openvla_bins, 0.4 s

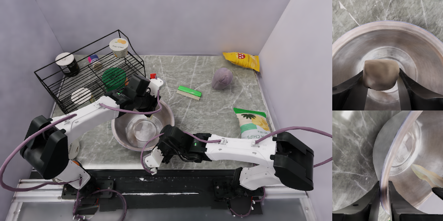R -23 135 803, -63 18 76, -53 -81 -24, 15. L -71 -14 845, 40 -5 91, 78 55 -31, 44. Camera 861, 2 -51 -86

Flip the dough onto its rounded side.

128 128 128 128 128 128 20 115 136 118 167 160 107 123
